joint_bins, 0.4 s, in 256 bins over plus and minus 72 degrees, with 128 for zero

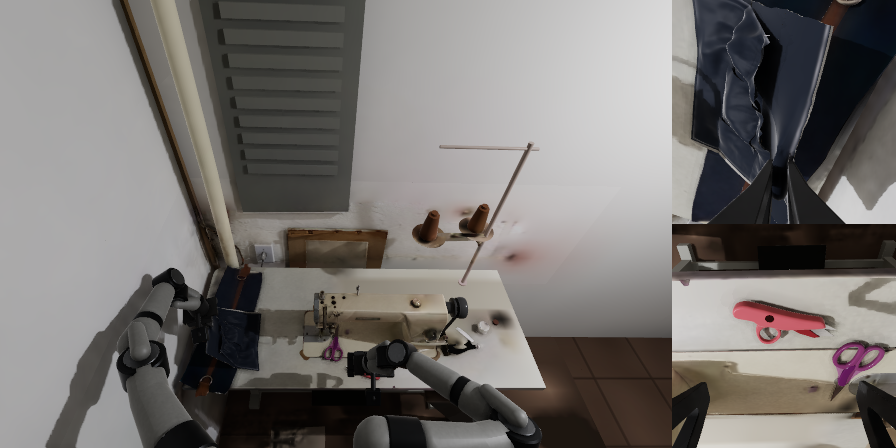R joints -48 78 -63 -130 -61 -34 -52, 351 -190 129, 26 0 -97, 0 100 0, 89. L joints -74 39 -73 -44 -54 -70 -23, 474 318 164, 2 -11 -99, -27 95 -11, 9. Camera -100 -53 1207, 71 -3 -71, 0 -100 3

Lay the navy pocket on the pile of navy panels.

123 125 118 128 138 146 117 221 118 136 100 116 196 166 92 0
